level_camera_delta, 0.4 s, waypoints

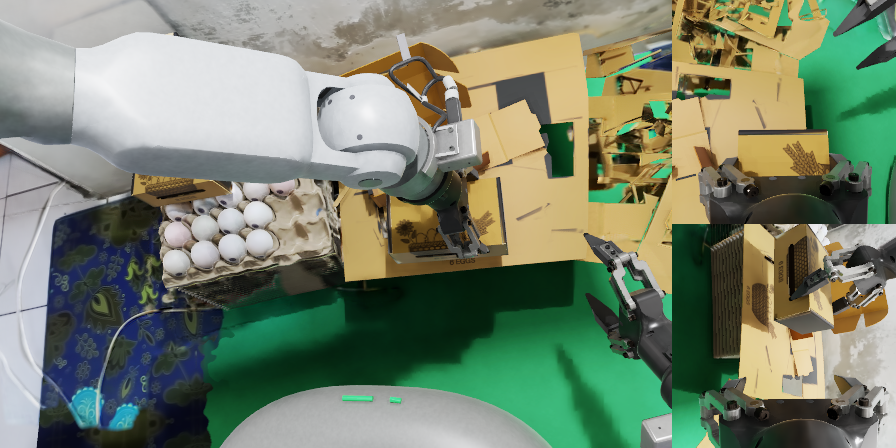R 75 732 196, -38 48 79, 0 -85 52, 97. L -43 741 275, 27 96 3, 1 3 -100, 87. Camera 1006, -30 89 35, 95 32 0

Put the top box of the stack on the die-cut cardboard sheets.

R500500500 L508527505500501499497
